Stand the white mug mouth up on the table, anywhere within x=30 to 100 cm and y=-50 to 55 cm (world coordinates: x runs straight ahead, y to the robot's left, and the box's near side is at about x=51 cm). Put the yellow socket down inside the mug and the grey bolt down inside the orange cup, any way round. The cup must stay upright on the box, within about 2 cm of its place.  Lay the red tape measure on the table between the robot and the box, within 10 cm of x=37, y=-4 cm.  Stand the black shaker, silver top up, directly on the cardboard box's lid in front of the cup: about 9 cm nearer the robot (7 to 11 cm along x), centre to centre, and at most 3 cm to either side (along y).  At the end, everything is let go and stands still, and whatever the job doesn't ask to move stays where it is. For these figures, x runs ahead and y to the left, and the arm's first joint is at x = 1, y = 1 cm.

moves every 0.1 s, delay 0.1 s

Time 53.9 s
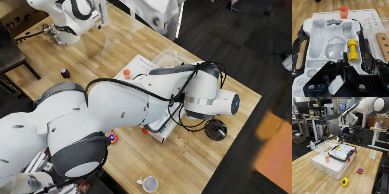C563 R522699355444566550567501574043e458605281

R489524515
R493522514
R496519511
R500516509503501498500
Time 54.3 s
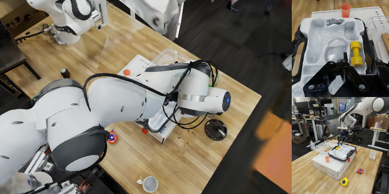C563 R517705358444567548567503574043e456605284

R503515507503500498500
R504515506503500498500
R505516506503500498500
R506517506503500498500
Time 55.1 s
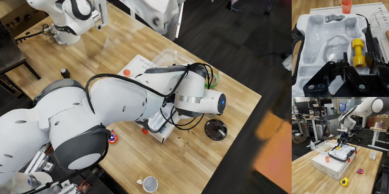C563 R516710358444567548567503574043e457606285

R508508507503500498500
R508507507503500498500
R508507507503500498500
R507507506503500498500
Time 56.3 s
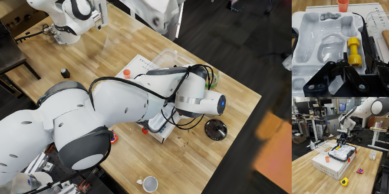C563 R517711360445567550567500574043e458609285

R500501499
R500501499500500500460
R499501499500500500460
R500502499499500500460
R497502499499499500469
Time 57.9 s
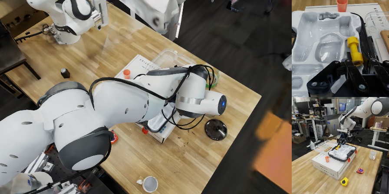C563 R518711361446567551568499574028e457608284

R494448484495502500490
R491450472492504501490
R486459457489506501490
R482467447487508501490
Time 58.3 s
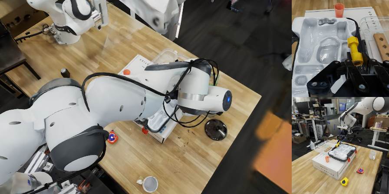C563 R521701359449569551570499572028e456602283

R479472443485510500490
R480478456488508499490
R479478457488508499490
R479479456487509498490
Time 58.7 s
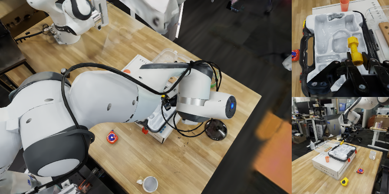C563 R521697345453574548575505566028e451591280

R480479450486510498490
R480480458488509499490
R479480457488510498490
R479481454487510498490
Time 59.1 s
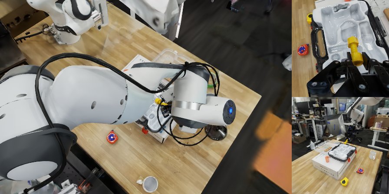C563 R520695334458580543580510559028e446583278

R479482449485511498490
R479483460489509498490
R479485460488510498490
R479487457487511498490
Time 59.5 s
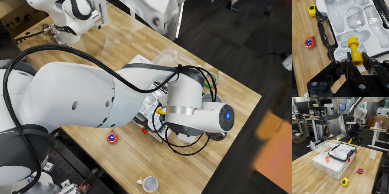C563 R520693322464586536585514550028e441577276

R478489455486512498490
R478492452485513497490
R477494450484514497490
R476494455486513497490
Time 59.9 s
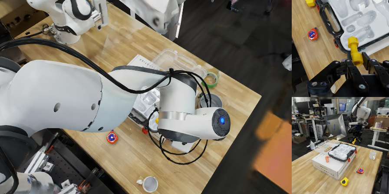C563 R519694309471592527591518538028e436572275

R475497456486513497490
R475499455485514497490
R476499461487513497490
R476502461486513497490
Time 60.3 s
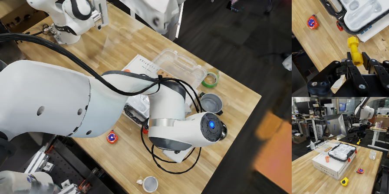C563 R517696296477596516595519524028e432568273

R476505460485514496490
R477503465487512497490
R476506465487513497490
R476508463486514497490
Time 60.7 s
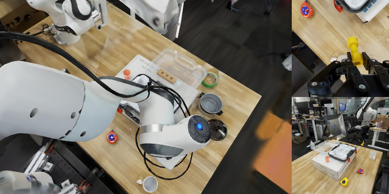C563 R515700284482598503598517509028e429567273

R478507468488512497490
R478509466487513497490
R478512464486514496490
R480510468487512497490
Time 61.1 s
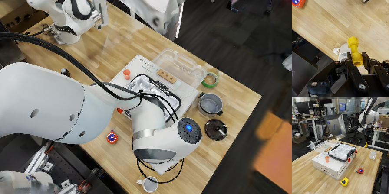C563 R513705274486599491599514495028e428567275

R481513467487512497490
R482514467487512497490
R484514468487512497490
R485510476491509498490
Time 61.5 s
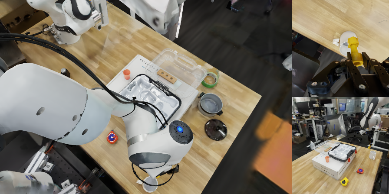C563 R510709264487597480598509482028e429568277

R486508480492507498490
R487505482493507498490
R487504483493506498490
R487503485494506499490
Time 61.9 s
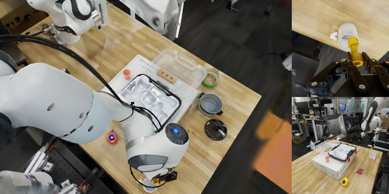C563 R509713258488595472596505474028e430570280

R487503487495505499490
R488502488495505499490
R488502488496504499490
R488501488496504499490e497497498
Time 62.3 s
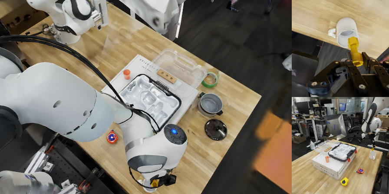C563 R509715255488594468595502470028e431572282

R488501489496504499490
R488499491497503500490
R488498494
R489497496
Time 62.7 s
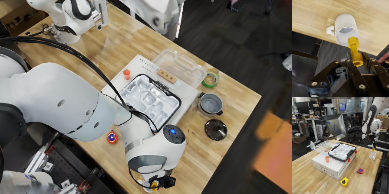C563 R508716253488593465595500467028e432573284

R490496497
R490496497
R490496497
R490496498
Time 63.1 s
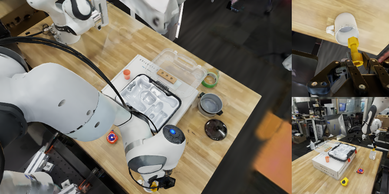C563 R508716252488592464594500467028e432573284

R492496500
R494495502
R496495503
R498496502
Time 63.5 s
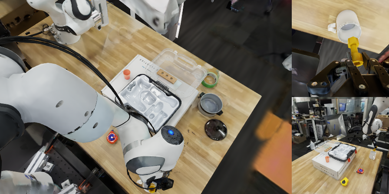C563 R506716251487592464594500466028e431572283

R499498501
hold
hold
R501502499
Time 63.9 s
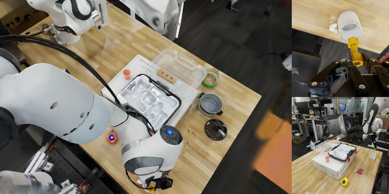C563 R505715252487593465594500466028e430571282

R502502499
R502502499
R502502499
R502502499
R502502499
R502502499
R502501499
R502501499
R502501500
R502501500
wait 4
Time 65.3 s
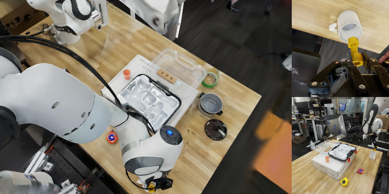C563 R505715252487593464594500466028e430571282

hold
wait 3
R500513506
R500524511
R501532515
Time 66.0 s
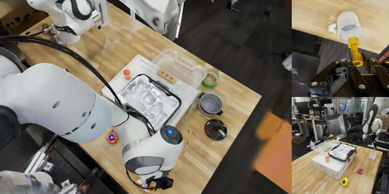C563 R506716252487592464594500467028e431572283

R502533515
R503530510
R504525505
R504521502
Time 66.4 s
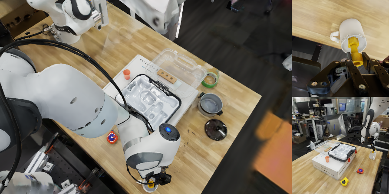C563 R505725256487592463595501468028e434577287

R503517502
R502512502502502499490
R501510503
R500509503
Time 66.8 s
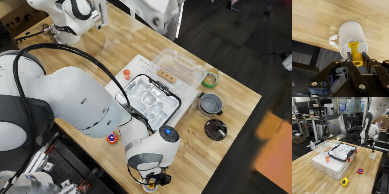C563 R506729255487592463595500467028e437580288

R500510503
R499511503
R499509503
R500506503
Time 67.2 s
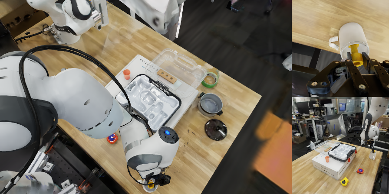C563 R505731255487592463594500467028e438581289

R501504503
R501502504
R501502504
R501502503
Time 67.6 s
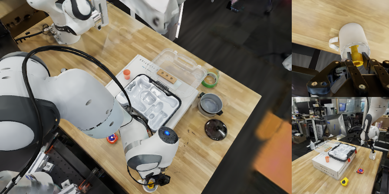C563 R505732255487592463594500467028e438582289

R500502503
hold
hold
hold
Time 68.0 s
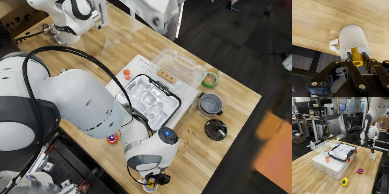C563 R505733256487593465594500466028e439582289

hold
hold
R500500499500500500514
R500500499500500500506
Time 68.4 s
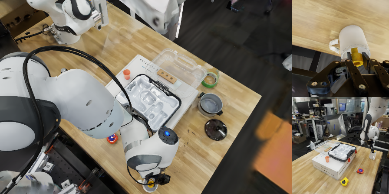C563 R505733256487593465594500466028e439582289

R500500499500500500506
hold
hold
hold
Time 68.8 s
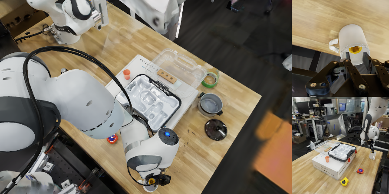C563 R506733256487593465594500466033e439582289

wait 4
R499480501
R499461502
R498452508502498500500
R493447514503496502500
R486452524506492503500
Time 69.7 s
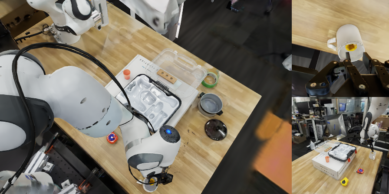C563 R508727258489593466594499467033e436579288

R481458531508490505500
R480466528508490505500
R479471532509489505500
R479475536510488505500
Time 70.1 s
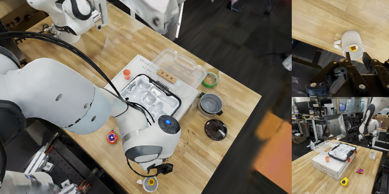C563 R507717267490596472597503475033e429571283

R479477539510487505500
R479477542511487506500
R479476544513487506500
R480477542513487506500
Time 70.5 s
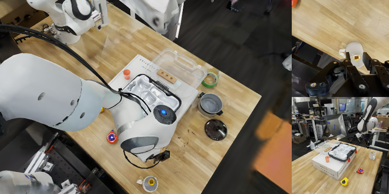C563 R504713279490597480599508489033e425567280

R480477542513487506500
R480478542513487506500
R481479540512487506500
R482480541512487506500
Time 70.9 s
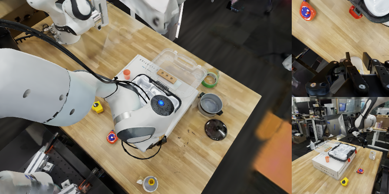C563 R500708293489599491599512505033e422564277

R483481542512487506500
R485482541512487506500
R487484542512487506505
R487485543512486506505
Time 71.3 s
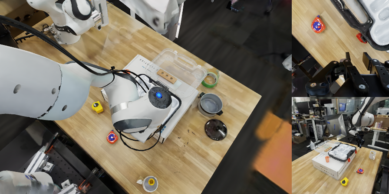C563 R496705307486599501597514520034e420563276

R488486541511487506500
R489488542512487506508
R489489543512486506508
R491492541511487506507
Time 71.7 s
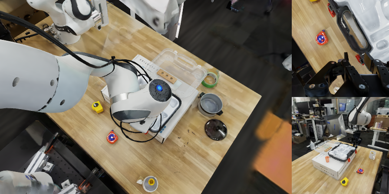C563 R492702321481598511593514535043e420563277

R492495542511486506508
R492498544511486506508
R493500542510487506508
R493502543510486506509
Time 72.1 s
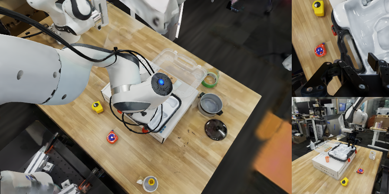C563 R489700334476595520587512549054e421564279

R494503544511486506508
R494503543511486505507
R495503544511486506508
R494503544510486506509
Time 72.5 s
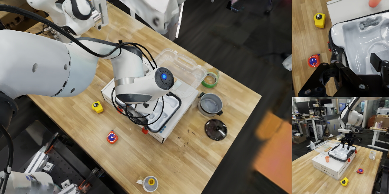C563 R486701347469591527578508561064e424568282

R495502542510487506507
R498502530507491505500
R498502525506492504508
R498501521505493504508
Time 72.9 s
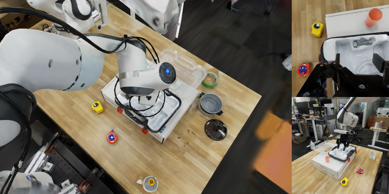C563 R484702359463587532571504571073e428572286

R498500520505493504507
R498499518504494504500
R498499515504495504500
R498500513503495504500
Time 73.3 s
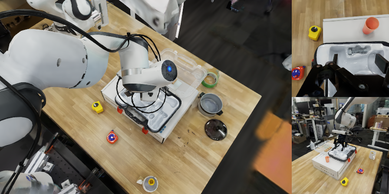C563 R483702365460585534566501575080e430574288

R498500511502496504500
R498500510502496504500
R498499510502496504500
R499499508502497503500
